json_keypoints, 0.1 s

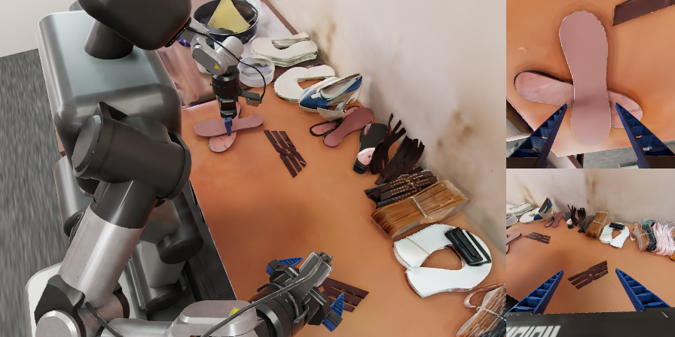R 239 -419 235, 75 29 -59, 36 -93 0, 101. L 302 249 27, 0 -1 -100, -26 -97 1, 89. Camera 10 -591 958, 25 54 -80, 91 -42 0
{"right": {"points": [148.7, -454.2, 305.9, 217.4, -363.0, 235.1, 260.7, -476.0, 235.0]}, "left": {"points": [302.4, 250.4, 147.1, 288.3, 196.3, 27.9, 316.3, 301.2, 26.4]}}

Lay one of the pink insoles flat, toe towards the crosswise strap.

{"left": {"points": [302.4, 250.4, 142.9, 293.1, 215.5, 23.4, 311.4, 282.0, 22.4]}}
